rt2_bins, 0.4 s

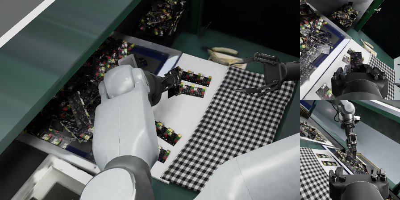R 267 -171 151, 87 47 -14, 45 -66 60, 71. L 417 -93 132, -2 -78 -63, -74 -41 53, 38. Camera 149 550 889, 30 -56 -77, -88 -47 0

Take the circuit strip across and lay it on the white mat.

0 115 129 136 114 106 146 50 100 131 138 122 159 127 255
